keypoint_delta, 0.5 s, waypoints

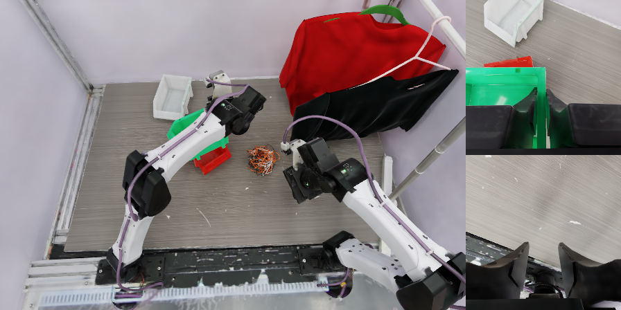R 192 771 296, -20 91 36, 87 0 49, 44. L -57 714 537, -39 51 77, 89 -1 46, 10. Camera 902, -1 88 48, 100 1 0

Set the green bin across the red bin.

R500500500496500498504500502 L499509503482494494500493502
